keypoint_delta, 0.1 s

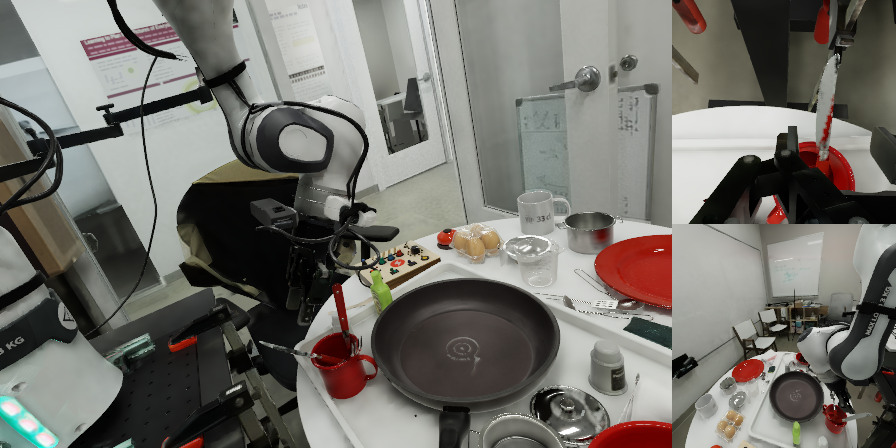R -159 326 516, -48 85 -23, -43 0 90, 57. Camera 510, -10 35 93, 96 28 0

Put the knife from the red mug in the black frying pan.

R482533498504498493497498499
